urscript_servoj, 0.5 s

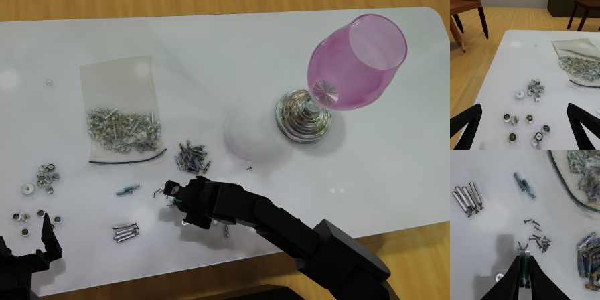R joints -36 11 52 -83 -36 17 63, 447 61 53, 25 51 -82, 91 -42 2, 11. L joints -4 -21 18 105 26 -8 -38, 438 381 125, 93 1 -36, 2 -100 2, 99. Camera 306 137 920, 27 -22 -94, -18 -97 18
servoj([-0.6314, 0.1865, 0.9070, -1.4405, -0.6199, 0.2972, 1.1068]) # right
rq_move(226) # right
servoj([-0.0713, -0.3707, 0.3105, 1.8287, 0.4521, -0.1474, -0.6605]) # left
rq_move(2) # left

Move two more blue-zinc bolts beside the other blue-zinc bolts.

servoj([-0.8201, -0.0016, 1.0144, -1.0545, -0.6608, 0.5982, 0.9686]) # right
rq_move(255) # right
rq_move(3) # left
